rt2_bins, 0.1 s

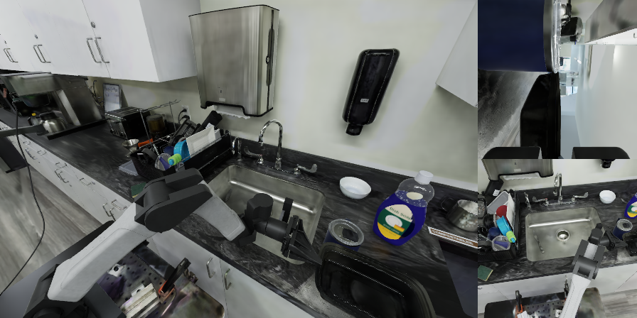R 384 -428 257, 8 -100 -5, 1 -5 100, 3. Camera 73 -404 721, 72 46 -52, 52 -85 -3

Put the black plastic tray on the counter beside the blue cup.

0 128 128 127 128 129 128 255
